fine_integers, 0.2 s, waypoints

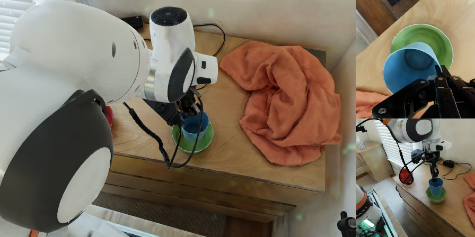R 390 -114 119, -9 -13 -99, 55 82 -16, 3. Camera 2 -202 957, 40 11 -91, 27 -96 0
39024,-11427,11859,-8969,-29481,2415,299

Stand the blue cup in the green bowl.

39082,-11457,8586,-9077,-29455,2438,4
